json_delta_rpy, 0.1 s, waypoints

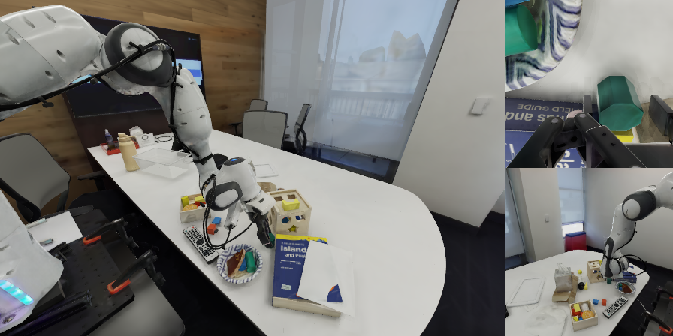R 575 -228 30, 20 -27 -94, 81 59 0, 58. Camera 114 -529 591, 70 57 -43, 63 -77 -1

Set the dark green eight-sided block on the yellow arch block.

{"arm": {"position": {"x": -1.3, "y": 0.5, "z": 1.3}, "rotation": {"roll": -0.3, "pitch": 0.5, "yaw": 0.2}, "grip": 0.63}}
